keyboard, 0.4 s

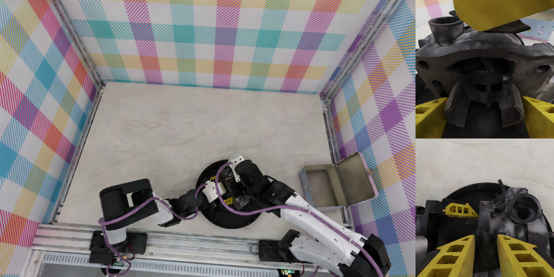R 101 852 304, -36 78 51, 85 6 52, 22. L 75 933 287, 81 32 48, 51 2 -86, 75. Camera 1000, 1 88 48, 100 -1 0

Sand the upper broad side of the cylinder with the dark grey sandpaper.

R> d22 f4 w8 k1 l1 x5 L> x5
